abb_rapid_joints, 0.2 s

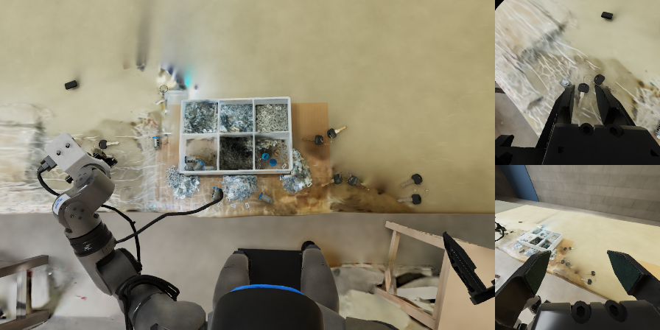R joints 38 -62 -109 -22 90 71 44, 166 -269 244, 88 40 -27, 41 -91 -1, 82. L joints -39 59 24 11 -96 70 76, 312 386 40, 51 48 -72, 67 -74 -2, 30. Camera 150 6 701, 21 6 -97, 1 -100 -6
T_ROB_R: MoveAbsJ [37.6,-62.4,-109.0,-22.2,89.7,71.0,44.0], vmax, fine, tool0;
T_ROB_R: g_MoveTo 81.8;
T_ROB_L: MoveAbsJ [-38.9,59.0,24.1,11.4,-95.7,70.2,76.1], vmax, fine, tool0;
T_ROB_L: g_MoveTo 30.0;

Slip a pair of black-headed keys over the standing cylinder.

T_ROB_L: MoveAbsJ [-38.7,56.6,26.2,10.4,-91.4,70.4,73.8], vmax, fine, tool0;
